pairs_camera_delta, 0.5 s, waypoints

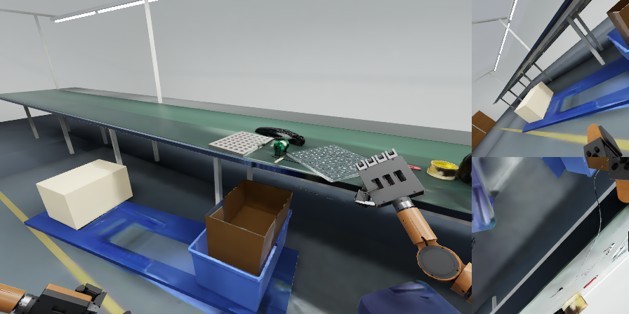R 469 95 804, 33 40 85, -39 88 -27, 20, tips -94 -81 142, -86 -99 142, -60 -113 140, -37 -90 43, -19 -109 34. L -492 464 735, -27 0 96, 96 -5 27, 151, tips -94 46 167, -183 208 115, -159 232 111, -37 90 42, -18 109 35. Base. Camera 420, -1 -92 -40

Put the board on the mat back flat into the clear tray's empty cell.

R: position x=+2 y=-3 z=+3 rotation rx=-9.1 ry=-2.1 rz=+5.9 grip=-1 thumb thumb_x=+0 thumb_y=+0 thumb_z=+0 middle middle_x=+0 middle_y=+1 middle_z=+0 ring ring_x=+0 ring_y=+0 ring_z=+1 little little_x=+0 little_y=+0 little_z=+1 | L: position x=+0 y=+0 z=+0 thumb thumb_x=+0 thumb_y=+0 thumb_z=+0 index index_x=+0 index_y=+0 index_z=+0 middle middle_x=+0 middle_y=+0 middle_z=+0 ring ring_x=+0 ring_y=+0 ring_z=+0 | base forward=+0 left=+0 turn_left=+0.0
